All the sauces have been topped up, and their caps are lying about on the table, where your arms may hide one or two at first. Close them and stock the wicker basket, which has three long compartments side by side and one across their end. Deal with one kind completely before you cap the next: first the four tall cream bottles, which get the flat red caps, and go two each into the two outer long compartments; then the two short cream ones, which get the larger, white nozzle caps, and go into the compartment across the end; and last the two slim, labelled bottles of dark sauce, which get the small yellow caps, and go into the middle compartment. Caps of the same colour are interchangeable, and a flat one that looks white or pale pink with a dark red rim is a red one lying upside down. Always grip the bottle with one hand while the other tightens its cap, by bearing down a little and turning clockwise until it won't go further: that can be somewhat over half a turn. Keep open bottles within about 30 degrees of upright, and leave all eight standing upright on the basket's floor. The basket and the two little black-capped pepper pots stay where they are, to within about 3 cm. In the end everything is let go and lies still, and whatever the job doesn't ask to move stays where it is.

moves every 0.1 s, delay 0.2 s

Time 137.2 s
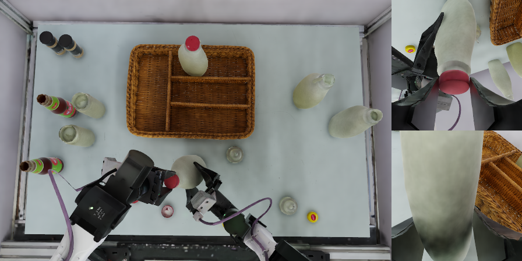C584 R496727247427503568564468570051 L486696241530594517525475593038

R498485501504500506490 L502505501522568515500
R498485501504500506490 L502505502519560514500
R498485501504500506490 L502504503515549512500
R498484501504500506490 L501504503517552513500
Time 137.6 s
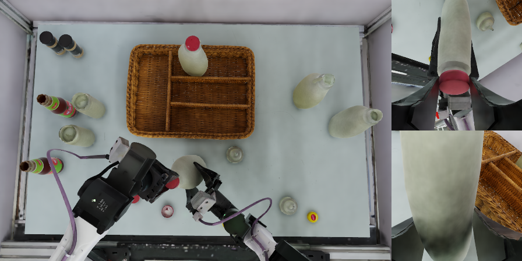C584 R496727247427503568564467570050 L486696242532593517570465562038

R498485501504500506490 L501504502520560514500
R498485501504500506490 L501504502524568516500
R498484501504500506490 L500504502526572517500
R498484501504500506490 L501504501522562515500
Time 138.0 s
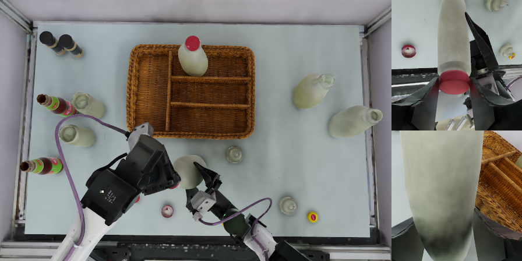C584 R496727247427503568564467570050 L487696242532593516593465513038

R498484501504500506490 L503504501518550513500
R499484502504500506490 L502504501519553514500
R499484502504500506490 L501504501521561516500
R498484501504500507490 L500503501525572518507
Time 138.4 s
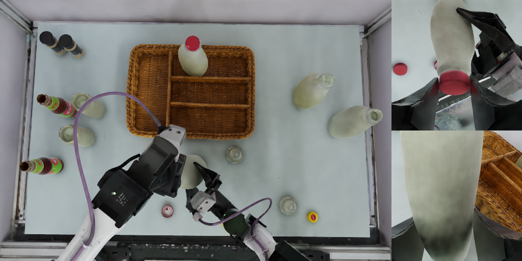C584 R496727247427504568564467570050 L488696242532593517589476461039

R497484500504500506490 L500503502527577518500
R497484500504499506490 L502502502523565515500
R498484501504499506490 L503500501518552512500
R498484501504499506490 L503499500520555512500
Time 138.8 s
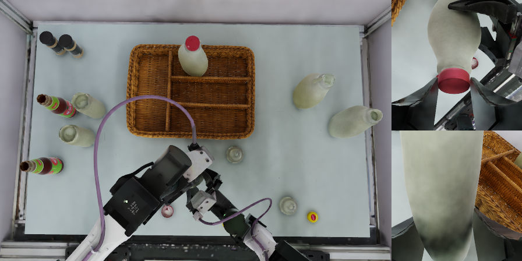C584 R496727248428503569565468569050 L488697241530594516548499413039

R496484499504499506490 L503498500522561512500
R496484499504498506490 L503497500518549509500
R497484500504499506490 L504496500513534505500
R498484501504499506490 L506495500508520502500
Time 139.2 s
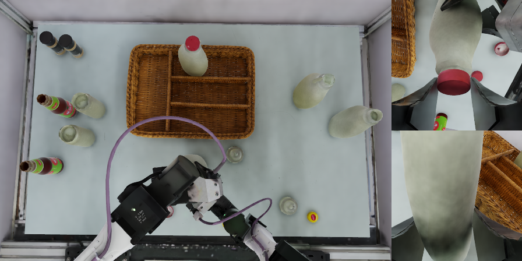C584 R496727248428503569565468569050 L487698241527595516501516401039

R497484500504499506490 L506495500505512500500
R497484500504499506490 L506495499504507499500
R497484500504499506490 L506495499503505498500
R497484500505499505490 L506495499502503498500
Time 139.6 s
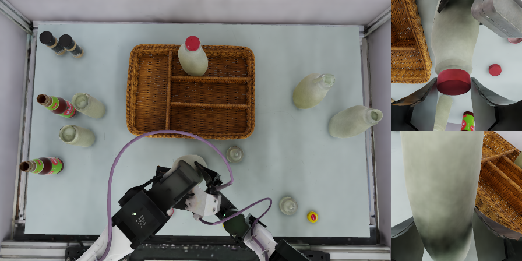C584 R496727248428503569565468569050 L487698242526595516486520403038

R497484500505499505490 L506495499502501497500
R498484501505499505490 L505495499501500497500
R498484501505500505490 L505495500501500497500
R499485502505500505490 L504496501501499497500
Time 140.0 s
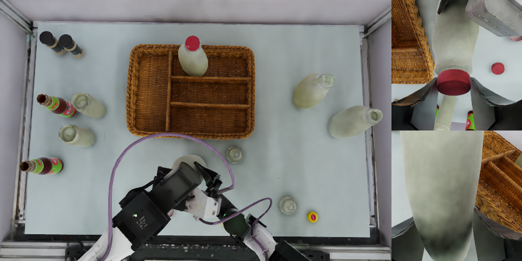C584 R496726247427503568564469570050 L487698241526595516483521404038

R499485502505501505490 L504496501501499497500
R500485503505501505490 L504496501501499497500
R499485502505501505490 L503496501501499497500
R500485502505501505490 L503497502501499497500
R499485502505501505490 L503497502
R500486502505501504490 L502498502
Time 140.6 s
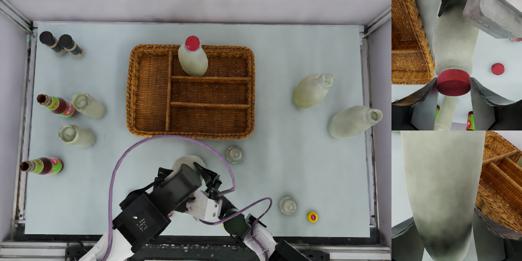C584 R496726247427503568564469570050 L488698241527595517482522404038

R500486502505501504490 L502499502
R500486502504501504490 L501499502
R500486502504501504490 L500499502
R500487502504500504490
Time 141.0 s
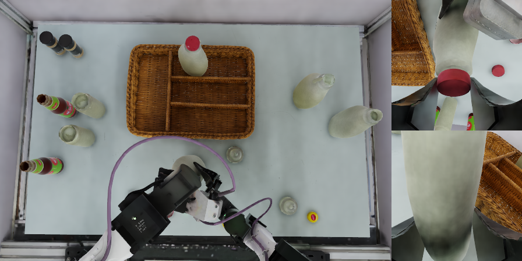C584 R496726247427502568565469570050 L489697241528594517483522404038

R499487502504500504490 L499500502
R499487501504500504490 L498500501
R498486501504500504490 L498500501
R499487501504500504490 L498500501
R499487501504500504490
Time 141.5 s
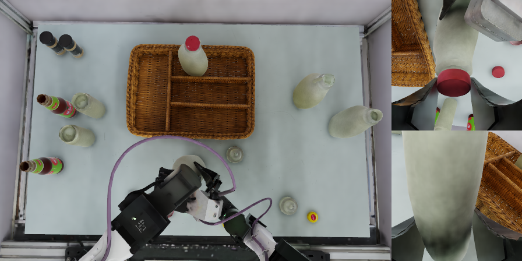C584 R496726247427502569565469570050 L489697241529594517483522404038

R499487501504500504490
R499487500504500505490
R499487501503500505490
R499487501503500505490
R499487501503500505490 L499500501500500501514
R499487500503500505490 L499500500500500501511
R499487500503500505490 L499500500500500501509
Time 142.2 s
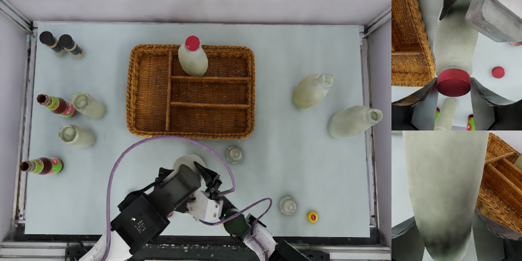C584 R496726247427502569565468569050 L489697241530594517484523404040

R499487501503500506490 L496502498
R499487501502500506490 L495502497498500503500
R499487501503500506490 L495502497498500503500
R499486500503500506490 L494494496498500503500
R499486500503500506490 L492486495
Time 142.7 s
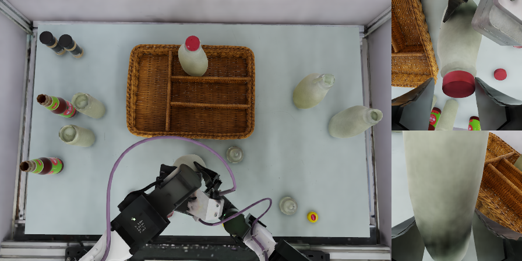C584 R496726247427503568564467569050 L490697242531593518484524404049

R499485500503500506490 L499475493
R499485501503500506490 L505470490
R499485501503500506490 L506481492490478498500
R499485501504500506490 L503497491481457494500
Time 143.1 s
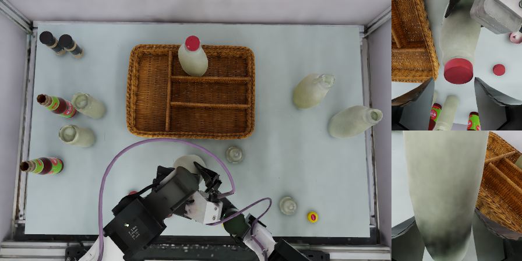C584 R496726247427503568564468570049 L489688242532593520485526405050

R502478504501495507490 L505502498478460489500
R505470508499489509490 L512496505481472484500
R509464511496484511490 L520486513487485479523
R510459512495482511490 L526482515491493476523
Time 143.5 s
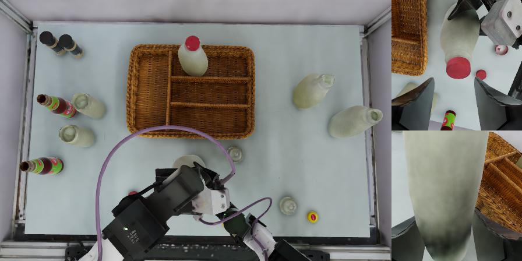C584 R496726248424503565562470573049 L492684242534592520517515403050

R506463508493479509490 L531483516493498474517
R501474504490476505490 L535484520496499473500
R500483501488475503490 L536486524498500471500
R502489501486475501490 L536487526500500471500
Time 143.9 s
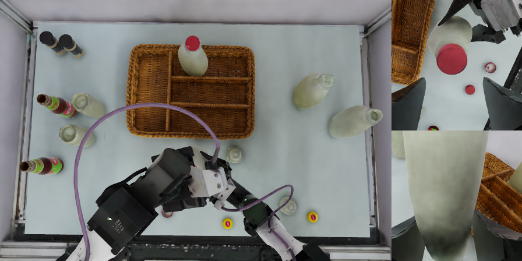C584 R501711255417491556556479580049 L496678246551584519527505404072

R501495497487481500490 L529492519500501478500
R501494498488483500490 L526488517503500478500
R501495498488484500490 L524485515505501479500
R502495500488485500490 L521487514505500479500
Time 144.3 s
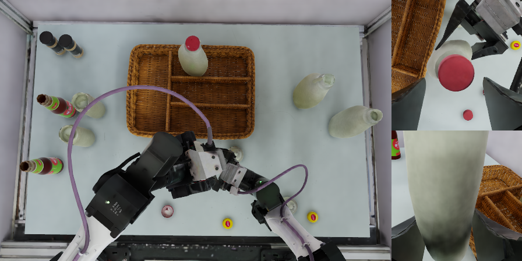C584 R502706258409490541542486590049 L503678253565573520530500405072

R504498503489490499490 L517486514504500483500
R504503504489492498490 L516488513504500484500
R502508503488492498490 L514489511504501486500
R503509506487493498490 L513494510504501487500
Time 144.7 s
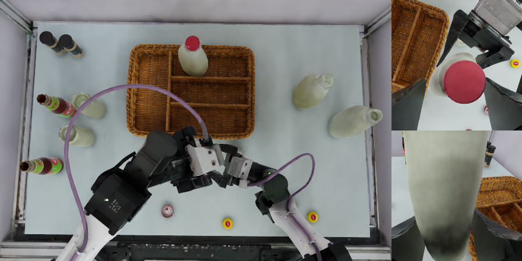C584 R503701257405487528530488595049 L507677256574563524532499405072

R504509509487494498490 L511493510504501487500
R505507509487495498490 L511492511505500487500
R504505508488495499490 L511491510505500487500
R503507507490497498490 L509490507504501489500
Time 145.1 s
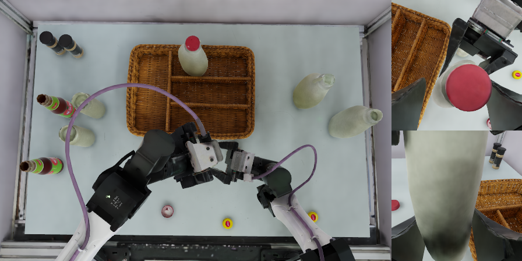C584 R504699258403488520521493597049 L509678259578556527533498406072

R502509506490499498490 L507490505503502491500
R501511505490501497490 L505491504502502494500
R501512506491501497490 L503493503502502495500
R501512506491502497490 L502494503502501496500
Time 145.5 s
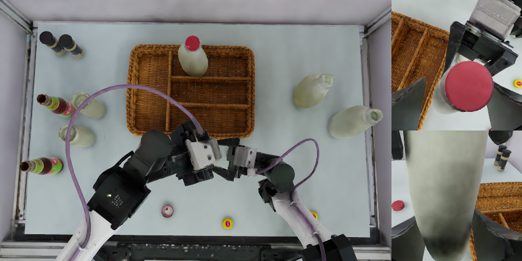C584 R504698258402487517518494598049 L510677260581552527533498406072

R501512507491502497490 L502494503502501496500
R501513507491502497490 L502495503502501496500
R501513506491502497490 L501496502502500497500
R501514505491502497490 L501497501
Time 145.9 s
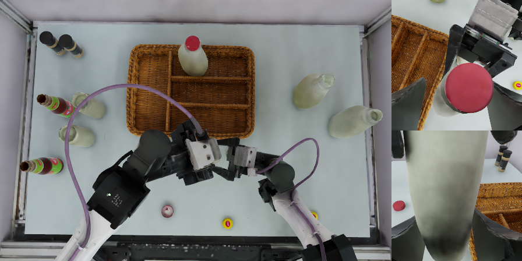C584 R504698259402487517518494598049 L511676261583549528533498405072

R501513503492502497490
R501510503494502498490 L501500498
R501506503496502499490 L500503497
R501502502 L500503497
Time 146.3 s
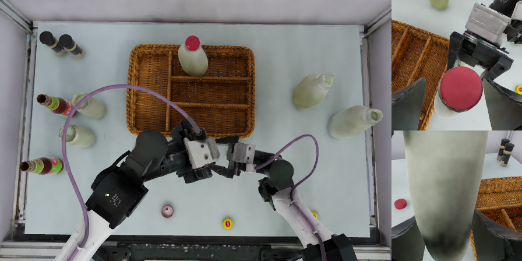C584 R504700259402490518518500598049 L511675261583547529533500406072

L500503497
L500502498
L500502498
R500499499 L500502498
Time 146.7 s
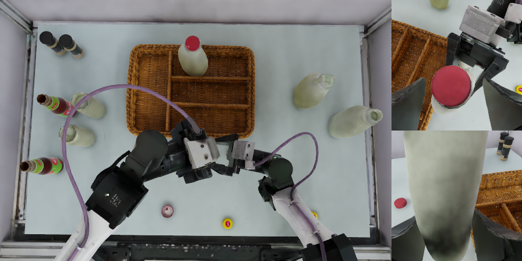C584 R504701260402491520520502598049 L511675261583547529533499406072

R500499498 L500502498
R500499498 L500502498
L499502499
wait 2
R500499498
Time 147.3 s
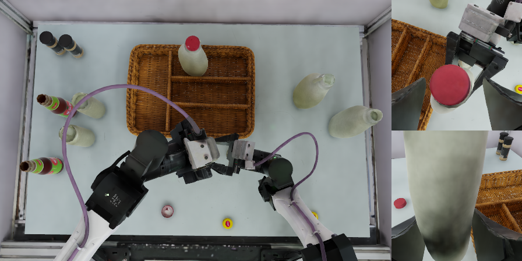C584 R504701260402491520520502598049 L511676261583548528533499406072

hold
hold
hold
hold
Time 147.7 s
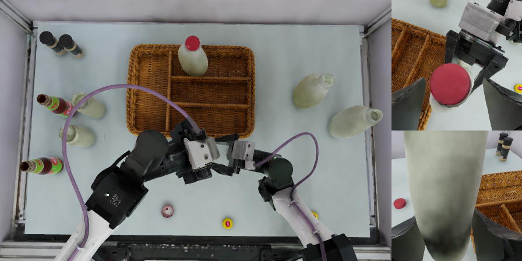C584 R504701260402491520520501598049 L511676261583548528533499406072

hold
hold
hold
L500500500500500500460
L501500500500501500460
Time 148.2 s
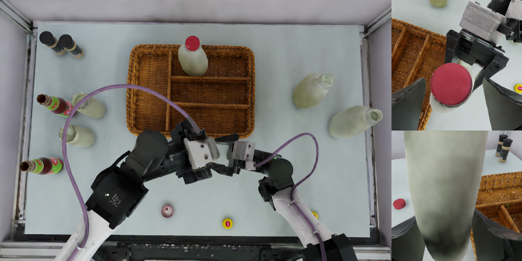C584 R504701260402491520520501598049 L511676261583548528533499406072

L500500500500501500468
L501500499500501500483
L501500499499501500484
L502500499499501500484
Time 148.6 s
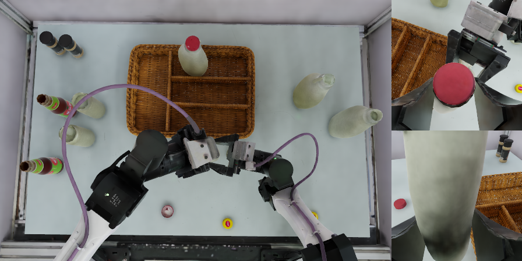C584 R504701260402490520520501598049 L511676261583548529533499406046

L501499500500501500485
R500501500500500500537
R500501500500500500537
R500502500499500500531
R500509501495500498500 L504489504504500497490
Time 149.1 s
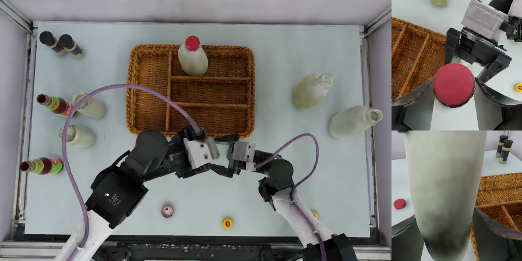C584 R504699260403488519520497598082 L510678260582551526533496406045

R500513501493500497500 L506479506508500494490
R500514502493500497500 L505478506508500494490
R500513501493500497500 L505478507508500494490
R507510497495498498500 L499476503505501496490
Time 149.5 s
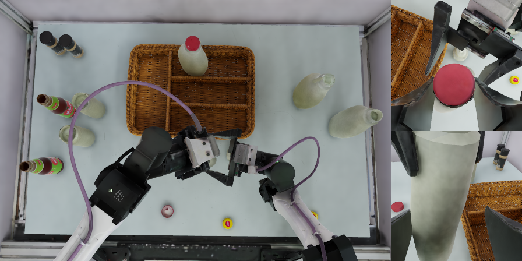C584 R504698260403488519519496598084 L509681259580554525533493406045

R514506492497497499500 L493475499502501498490
R524508492498498499500 L489465502503500497490
R531510491498499499500 L485459508504497497490
R530507491500499499500 L484463512504496498490
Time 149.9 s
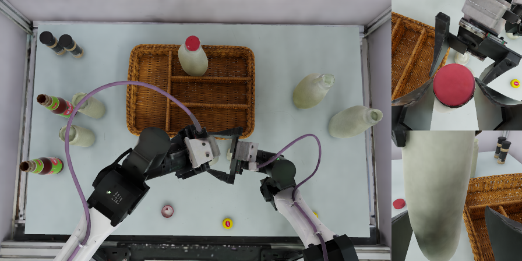C584 R508701260403491521521501598084 L510675260583550526532496405045

R521508492500500497500 L484473516503491499490
R512511493500501495500 L487485518501487499490
R494519487497501490472 L488503525498484500490
R482529483495502485472 L487509534497480501490
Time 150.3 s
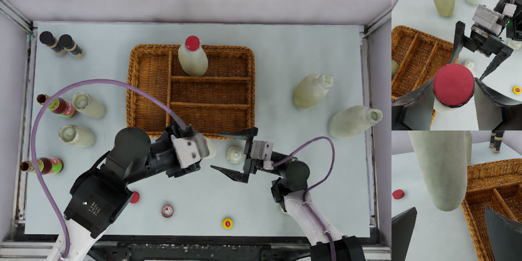C584 R516704260403493524524503597084 L506662263584544532536500407045

R481528485494502486480 L488508533498482501490
R477534479493501484500 L490510539499482501490
R480539479491502481500 L492510542500482500490
R481539479491502481500 L494508542501483500490
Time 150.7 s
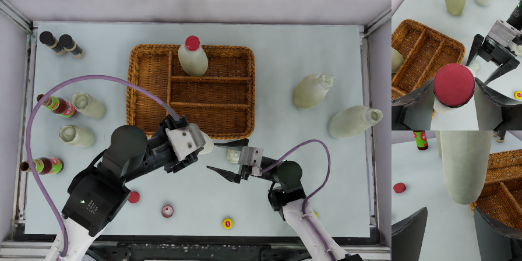C584 R510707255403504525525504597057 L504663267579546540546497411045

R477536473492500479500 L494504546502483499490
R477533473493500478500 L495501548503483499490
R481525479495500480500 L495497543504485498490
R480519479497500479500 L495496539504486498490
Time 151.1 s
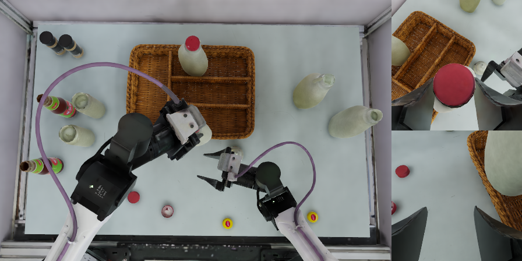C584 R504719247407526525528509596057 L504668276574548546555495417045

R481518478498500478500 L495495534504488499490
R484513482499500482500 L495493528504489499490
R483514477498499480500 L495493523504491499490
R484515477497500478500 L494495517503492499490
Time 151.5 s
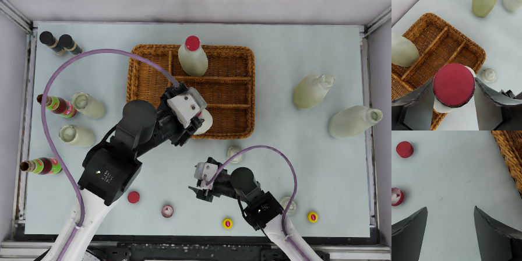C584 R497726239414546521528509596057 L504669283572547551560496420045

R486510483498500483500 L494495515503493499490
R484515477497499480500 L494495515503493499490
R487523473495500477500 L494495515503493499490
R489520480496501481500 L494495514503494500490
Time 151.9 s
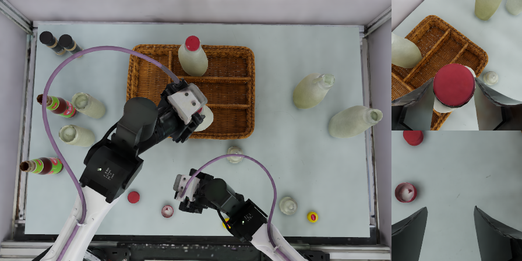C584 R492728232423561520528505596057 L504669284571547552561496421045

R485517475496500481500 L496496511503495500490
R488516477496501482500 L498496506502497500490
R485513478496501483500 L500497501
R484512477496499485500 L501498499
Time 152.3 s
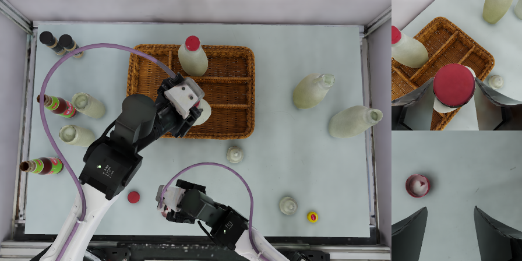C584 R489733225437576518529502596057 L502668288568546558566498425045

R488511480497500488500 L502499498
R490509485497500490500 L502499498
R491507487498500493500 L502499498
R490506489498500494500 L502499498
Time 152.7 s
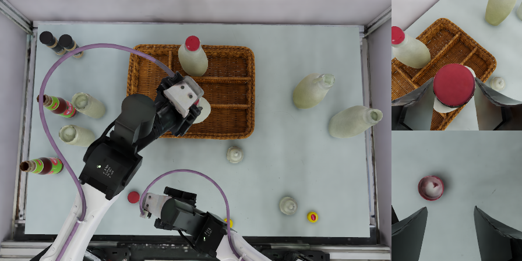C584 R485736218448584515527500596057 L502668288567545558566498425045

R491504492498500496500 L501499498
R489503493498500497500
R489503493 L500502499
R487503491499499498500 L500502499
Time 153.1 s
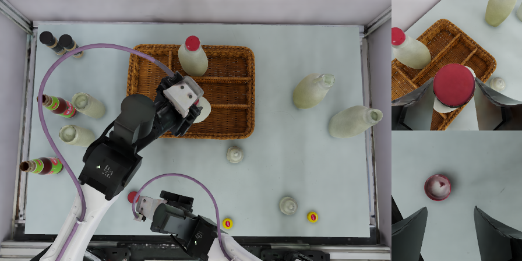C584 R484737217452587514528499596057 L502667288568545559566498425045

R486503490499498498500 L501502499
R488502492 L501501499
R490501495 L500502499
R493501497 L500502499
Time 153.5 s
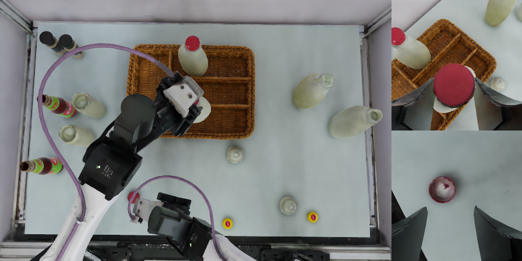C584 R482738215454588514527499596057 L502667288568545559566498425045

R492501497
R492501497 L501502499
R491501497 L500501499
R492501497
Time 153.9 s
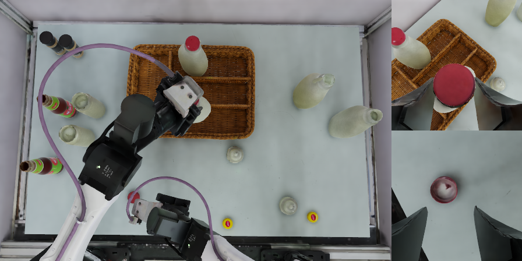C584 R482738215455588514527498596057 L502667288568545559566498425045

R494500497
R497499498
hold
hold
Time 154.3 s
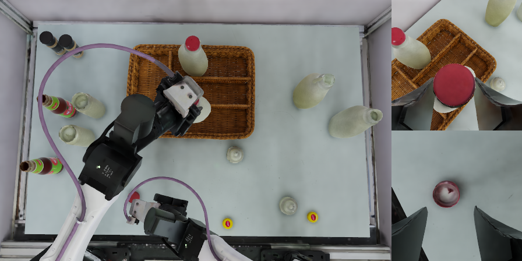C584 R481738215455588514527499596057 L502667288568545559566498425045

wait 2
R494504499500500502500 L501505500501503499490
R488508499 L503509502503505499490
R488517498 L503519502503505499490
R490524497 L501527502504505499490
R494522498500500501500 L498527501505504499490
R499521499 L496518500507503498490
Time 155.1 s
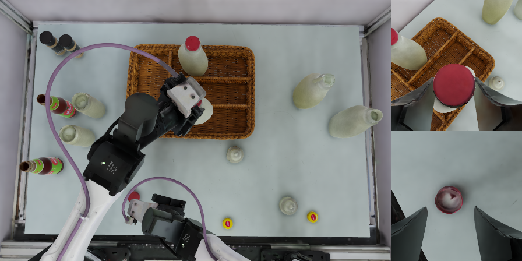C584 R478742214454588513526499596057 L504675288570547554563496423045

R504518499 L496506500509502497490
R507516498 L497499500511501495490
R507512498 L497500499511501495490
R507511498 L497505499510501496490
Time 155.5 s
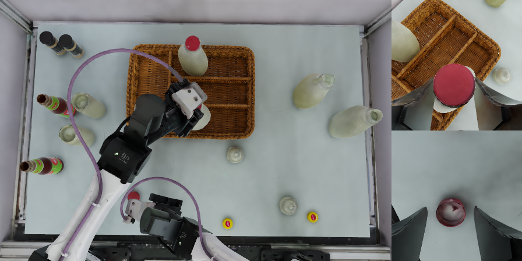C584 R476744214453587513526499596057 L504689288569550552562495422045

R507511498 L497508499508501497490
R508511497 L497507500507501497490
R507510498 L497503499507501497490
R504506499 L497500499507501497490
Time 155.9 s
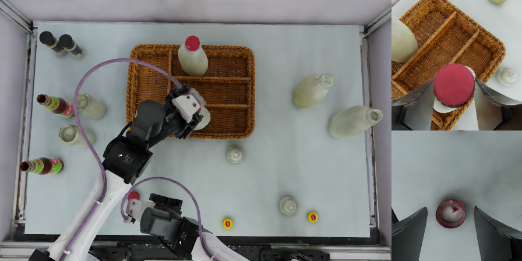C584 R477746214453587513527500596057 L504697288570548553562496422045

L497497499507501497490
L496495499506501498490
L495498498505501499490
L494501496503501499490
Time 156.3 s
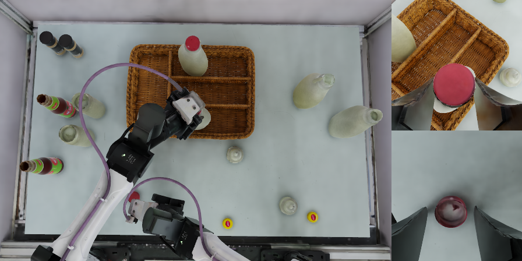C584 R478747214453588513527500596057 L504699288571546554562497421045

L494504496
L493507495
L493508495
L492508495
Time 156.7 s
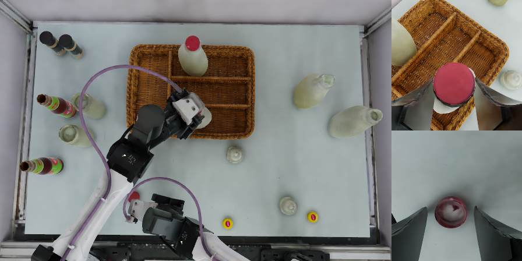C584 R478747214453587513527500596057 L505699288572543554561497421045

L492508495
L492508495
L491508495
L491508495
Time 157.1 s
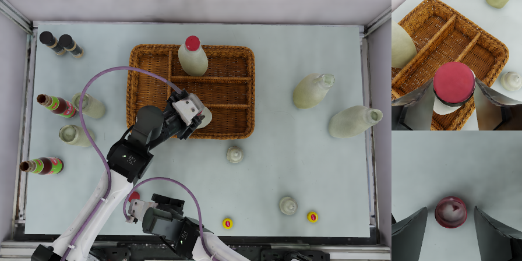C584 R478747214453588513527500596057 L505699288573542554561497421045

L492508495499499503490
L493508497498499503490
L495508498498499503490
L495507498498499503490
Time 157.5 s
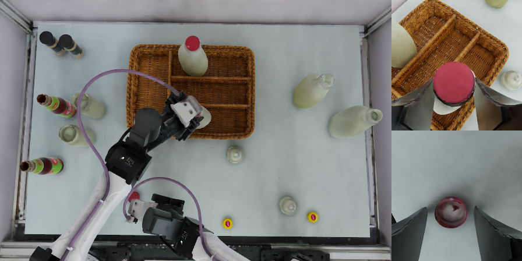C584 R478747214453588513527500596057 L504699287573541554560498420045

L495507498498499503490
L496507499498499503490
L497507499498499502490
L497507499498499502490
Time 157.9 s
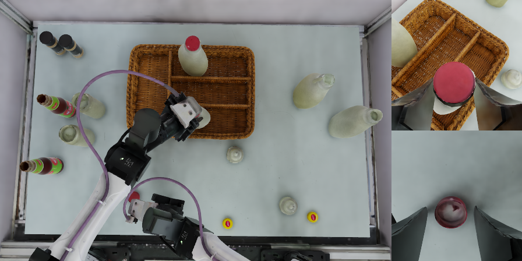C584 R478747214453588513527500596057 L503699287573541554560499420045

L498507499498499502490
L498507499498499502490
L498507499498499502490
L499507499498499501490
L499507499
L499507499
L499506499
L499506500
L499506500
L499506500
L499506500
L499506499
R500500500500500500469 L499506499498499501520
R500500500500500500469 L499506500498499501520
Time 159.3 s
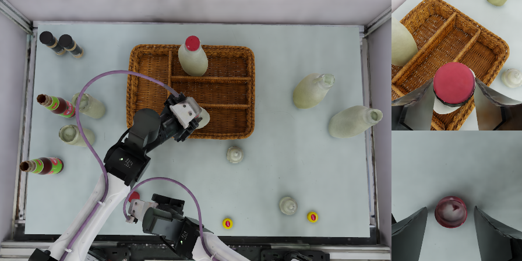C584 R478747214454588513527500596057 L503699287573542554560499420045

R500500500500500500478 L500506500498500501518
R500500500500500500489 L503501499
R500500500500500500489 L505496500
R500500500500500500489 L506495501501502498500
